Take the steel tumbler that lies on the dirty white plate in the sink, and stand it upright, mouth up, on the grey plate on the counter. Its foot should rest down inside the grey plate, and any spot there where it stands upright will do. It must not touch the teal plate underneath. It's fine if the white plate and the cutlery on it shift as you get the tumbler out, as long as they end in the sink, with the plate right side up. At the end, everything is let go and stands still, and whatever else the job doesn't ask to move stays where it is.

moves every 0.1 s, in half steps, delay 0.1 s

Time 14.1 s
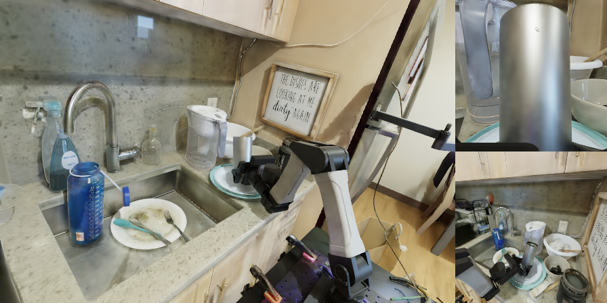C523 R532611464455490589589501545069

R496500514
R494498514
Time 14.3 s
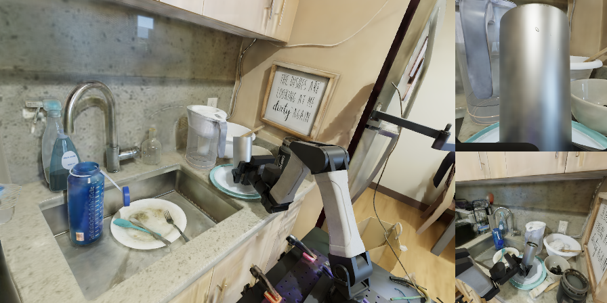C523 R532611464455490589589501545069

R495498512
R498500507
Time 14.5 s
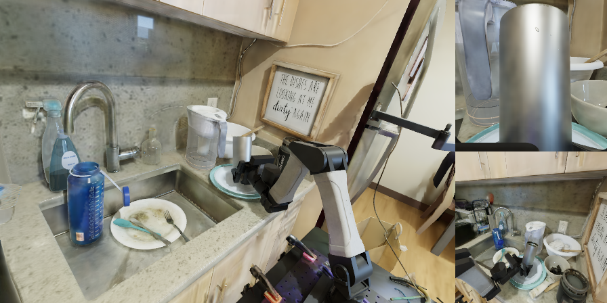C523 R531611465455489588589501546069

hold
hold
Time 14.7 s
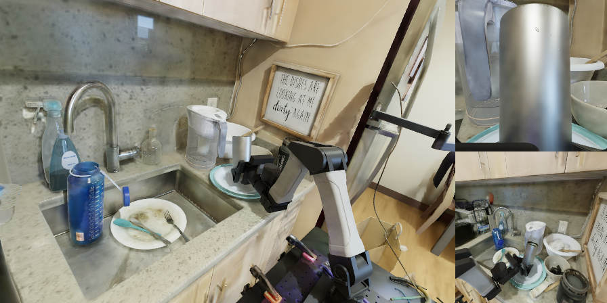C523 R531611465454489588589500546069

hold
hold
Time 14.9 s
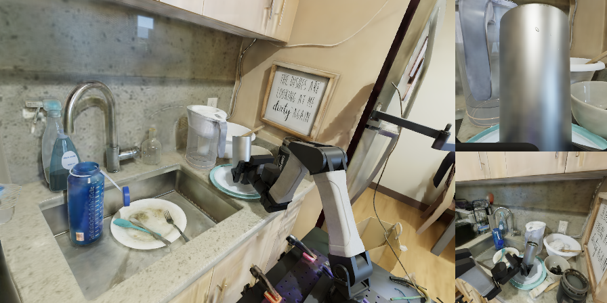C523 R531611465454489588589500546069

R501502502500500500508
R501506502
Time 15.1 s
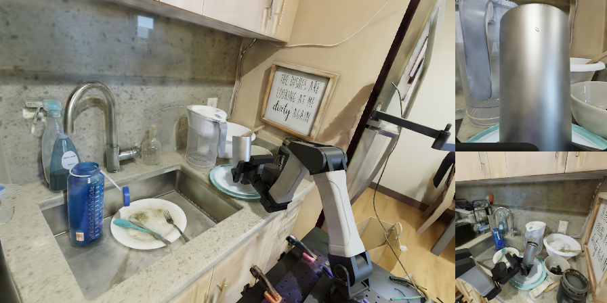C523 R531611465454489588589500546069

R502510499500500500514
R503512495500500500496
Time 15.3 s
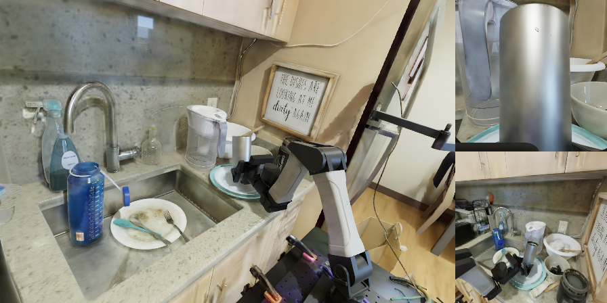C523 R531611466454488588589500546070

R504514491
R504512486
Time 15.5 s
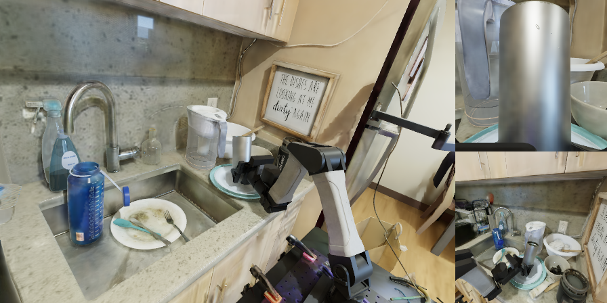C523 R531612466454488588589499546070

R507514481
R509516479498500499514
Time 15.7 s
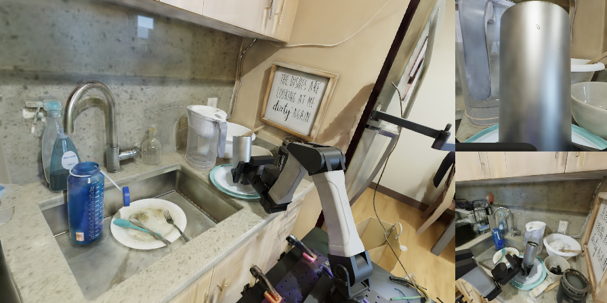C523 R531612465454487588589499546070

R510516476
R509518479496500499496
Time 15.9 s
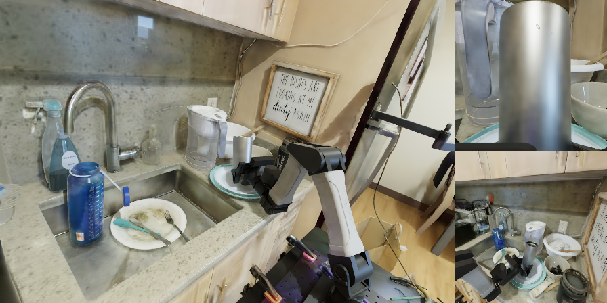C523 R532613464454488588589499546074

R507512481496500501495
R504504486
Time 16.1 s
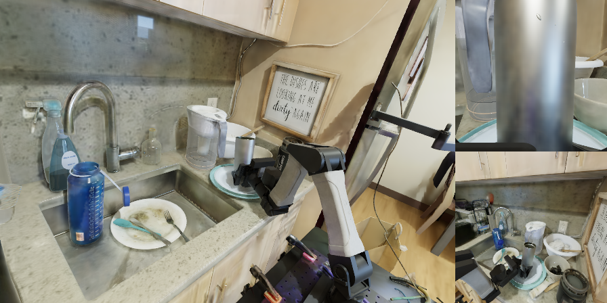C523 R532614464454488588589499546070

R503504489
R504504491
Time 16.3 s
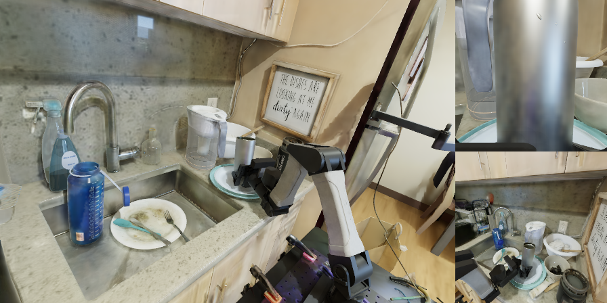C523 R532614463454488588589499546070

R504504491
R504504491
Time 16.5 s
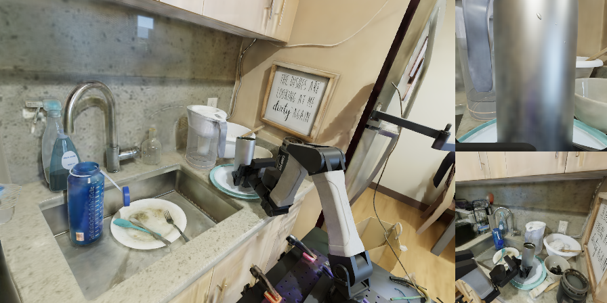C523 R533614463454488588589499546070

R502502491
R501500496
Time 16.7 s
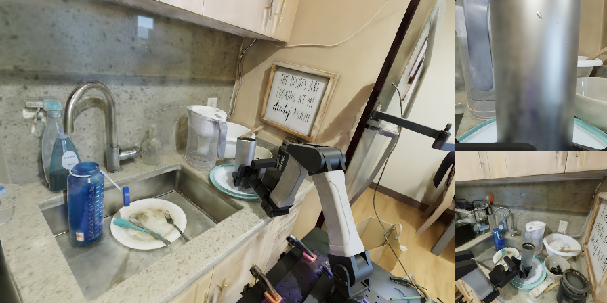C523 R533614462454489588589499546070

hold
R498496501
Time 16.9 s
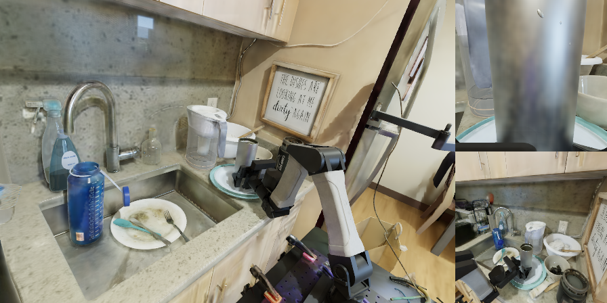C523 R533615462454489588589499546070

R498494501
R498494501
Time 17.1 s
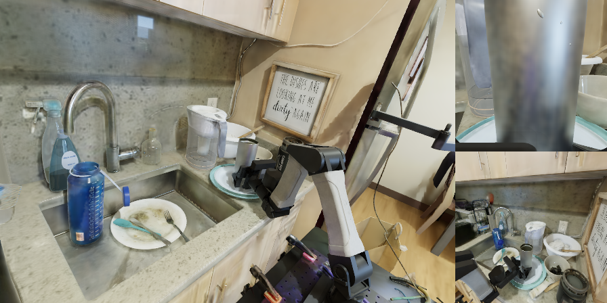C523 R533615462454489588589500546070

R498494501
R498494501
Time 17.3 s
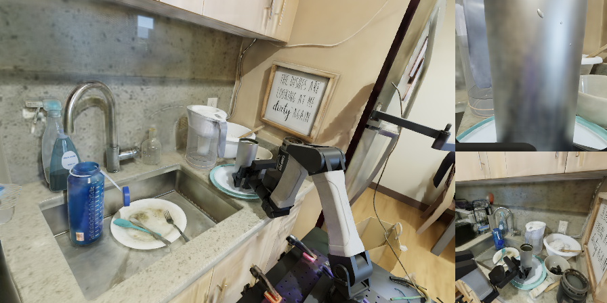C523 R533615462454489588589500546070

R498496501
R498494501
R498494501
R500496500502500499504
R499496498
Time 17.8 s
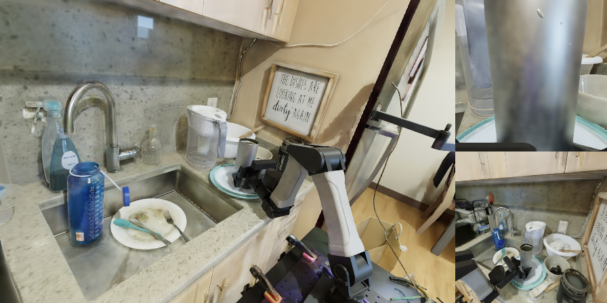C523 R533615462454489588589500546071

R499496498
R500496500
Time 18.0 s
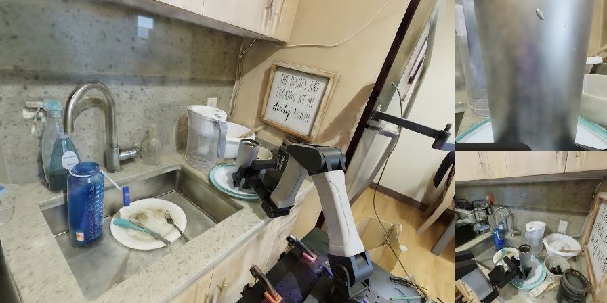C523 R533615462454489588589500546074

R502496499
R502496499
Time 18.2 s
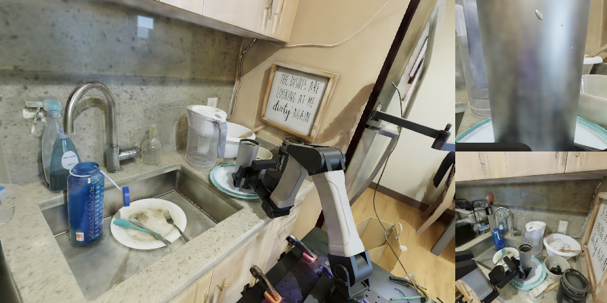C523 R533615462454489588589500546074

R505492495
R507488490
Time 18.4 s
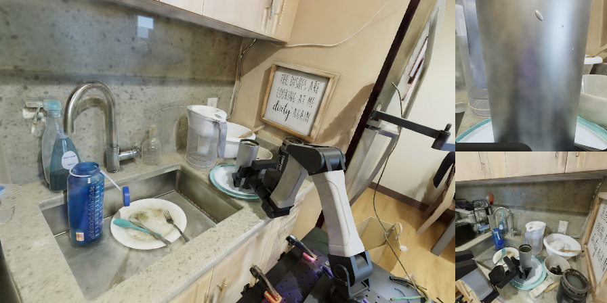C523 R533615462454489588589500546074

R512484478498500499500
R516476468495500497500
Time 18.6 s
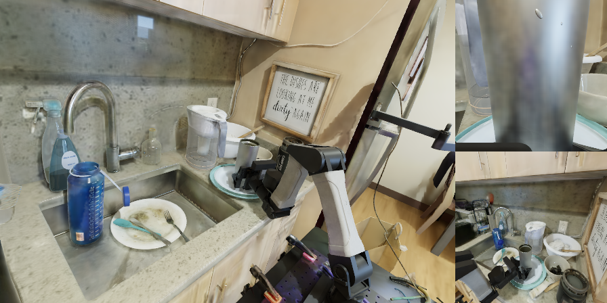C523 R534615461454491588589500546074

R521468457492500494500
R525470449485500492500
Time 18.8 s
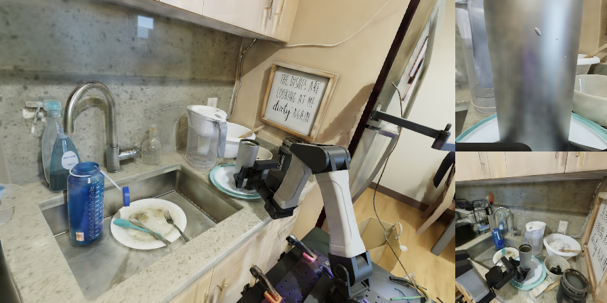C523 R536611457454490588589500546074

R529470446478500488500
R529470446473500485500
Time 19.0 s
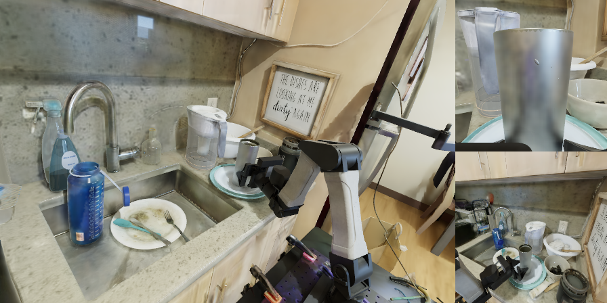C523 R538606453454493588589500546074

R522472454470500483500
R520482461465500481500
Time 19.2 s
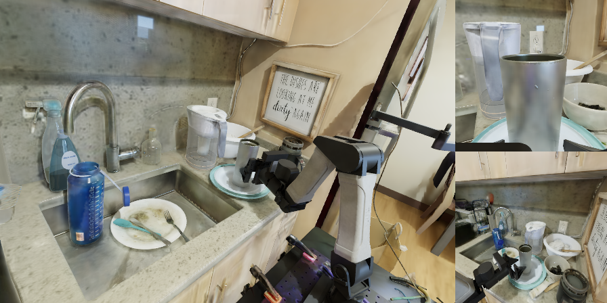C523 R540598450454495588589500546074

R515518473466500483500
R510548483468500484500
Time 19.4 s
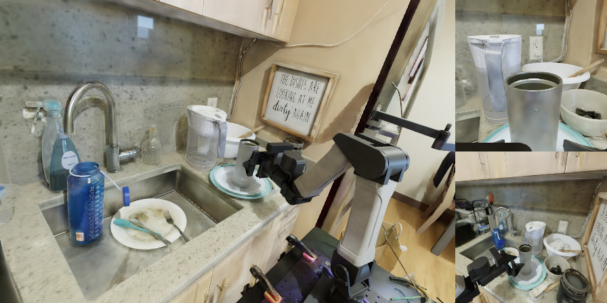C523 R541592447454499589589500546074

R504560493475500486500
R501550496480500489500
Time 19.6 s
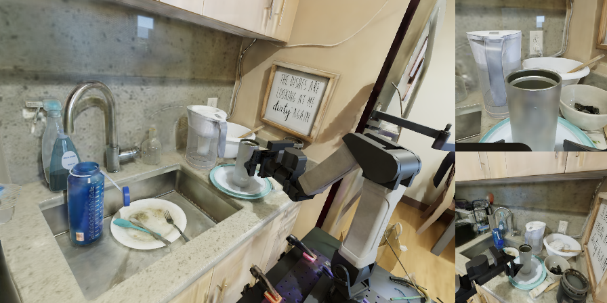C523 R541596446454505588589500546074

R500534500488500493500
R501526502490500494500
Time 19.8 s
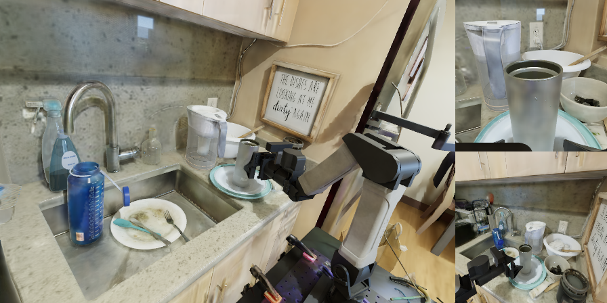C523 R541598446454508588589500546074

R501518502495500495500
R499512502
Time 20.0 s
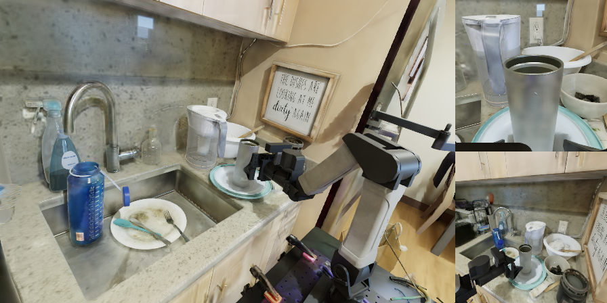C523 R542599446454510588589500546074

R499508502
hold
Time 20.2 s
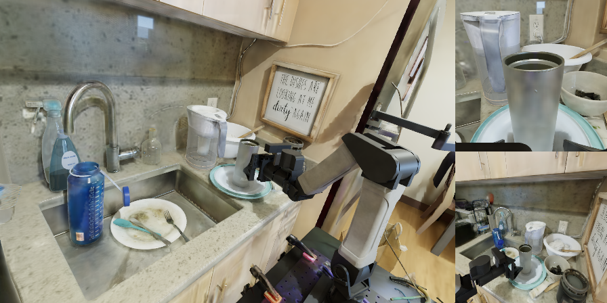C523 R541600446454512588589500546074

hold
R498496501
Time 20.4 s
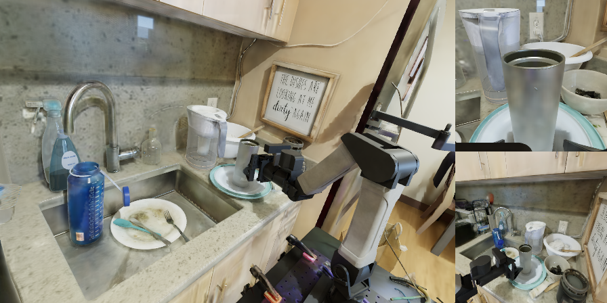C523 R541600446454512588589500546074

hold
hold
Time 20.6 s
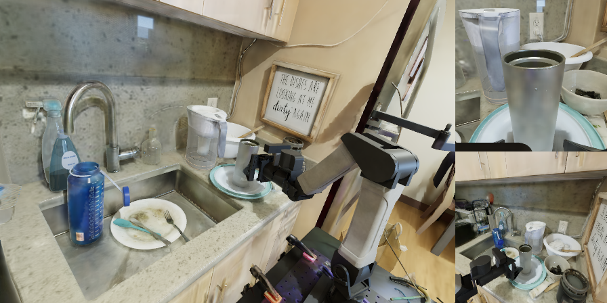C523 R541600446454512588589500546074

hold
hold
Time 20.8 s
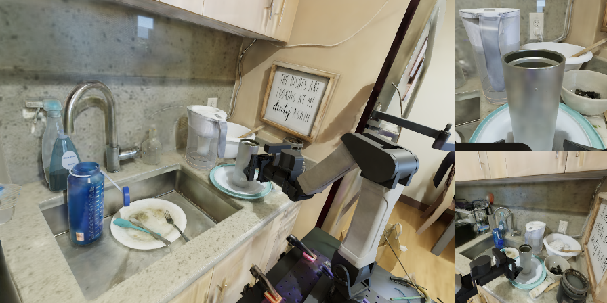C523 R541600446454512588589500546074

hold
hold
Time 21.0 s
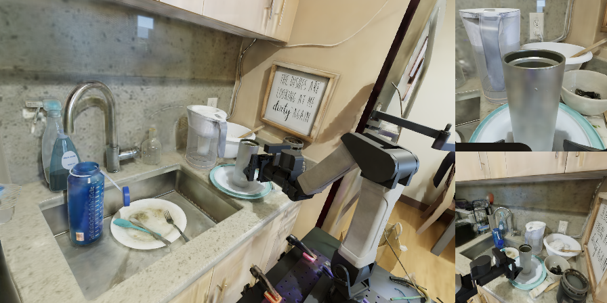C523 R541600446454512588589500546074

hold
hold
